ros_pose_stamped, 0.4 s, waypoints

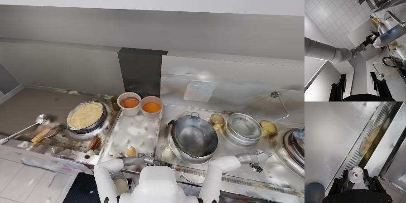R 285 -809 217, -6 -44 -90, -86 -43 27, 31. L 272 -105 264, -25 -96 9, 51 -21 -83, 51. Camera -52 33 1324, 70 2 -71, 3 -100 0
right_pose: {position: {x: 0.2847, y: -0.8086, z: 0.2171}, orientation: {x: 0.841, y: -0.490, z: 0.086, w: 0.211}}
right_gripper: {position: 0.0310}
left_pose: {position: {x: 0.2717, y: -0.1048, z: 0.2644}, orientation: {x: 0.272, y: 0.616, z: -0.730, w: 0.119}}
left_gripper: {position: 0.0510}

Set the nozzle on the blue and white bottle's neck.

right_pose: {position: {x: 0.3113, y: -0.7594, z: 0.2843}, orientation: {x: 0.701, y: -0.694, z: 0.080, w: 0.143}}
right_gripper: {position: 0.0000}
left_pose: {position: {x: 0.2718, y: -0.1048, z: 0.2644}, orientation: {x: 0.273, y: 0.616, z: -0.730, w: 0.118}}
left_gripper: {position: 0.0519}
